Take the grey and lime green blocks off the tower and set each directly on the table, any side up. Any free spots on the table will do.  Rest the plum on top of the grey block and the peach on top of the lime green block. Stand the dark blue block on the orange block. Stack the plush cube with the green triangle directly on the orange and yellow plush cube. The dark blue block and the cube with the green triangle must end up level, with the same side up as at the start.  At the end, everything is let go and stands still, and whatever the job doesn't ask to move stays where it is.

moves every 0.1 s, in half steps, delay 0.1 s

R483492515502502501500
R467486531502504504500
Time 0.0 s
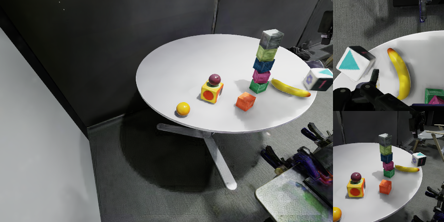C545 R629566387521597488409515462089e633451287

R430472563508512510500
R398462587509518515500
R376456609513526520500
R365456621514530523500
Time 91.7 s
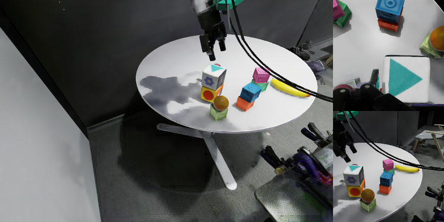C545 R541580402531592475438500421089e595482332

hold
hold
hold
hold
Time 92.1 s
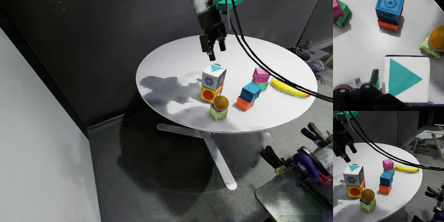C545 R541580402531592475438500421089e595482332

done
